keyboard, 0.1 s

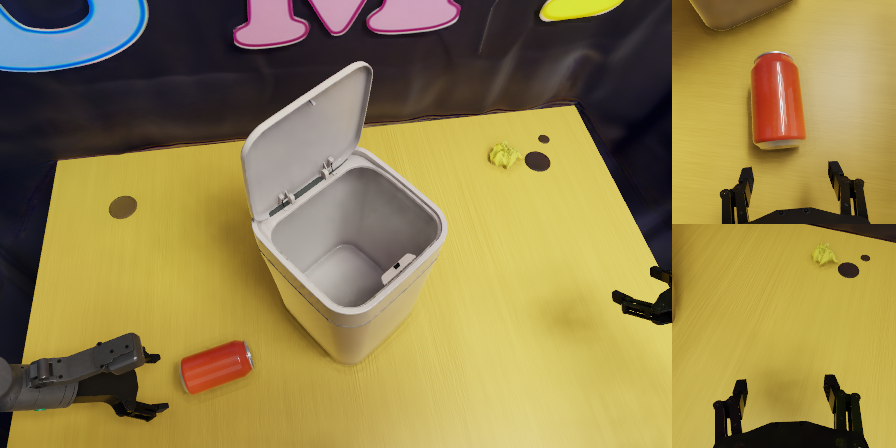R 455 692 303, -39 60 70, 87 0 49, 72. L -284 809 187, 59 78 21, 33 0 -94, 72. Camera 891, 0 86 51, 100 0 0

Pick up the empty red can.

L> d4 f1 w4
